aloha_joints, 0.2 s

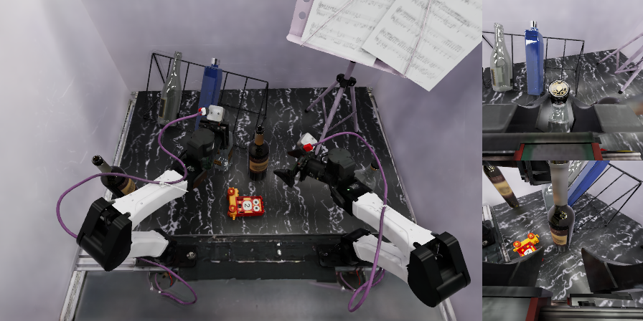R joints 26 56 26 18 -28 -5, 261 -90 182, 56 80 -20, 82 -58 -1, 85. L joints -35 73 44 19 -22 -4, 369 115 231, 96 -23 -16, -24 -97 0, 29. Camera -180 33 944, 51 2 -86, 0 -100 -2
[-0.619, 1.270, 0.775, 0.325, -0.379, -0.065, 0.34, 0.454, 0.985, 0.458, 0.309, -0.490, -0.082, 0.99]

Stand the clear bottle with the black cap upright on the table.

[-0.621, 1.278, 0.775, 0.294, -0.377, -0.074, 0.74, 0.454, 0.985, 0.458, 0.309, -0.490, -0.082, 1.00]
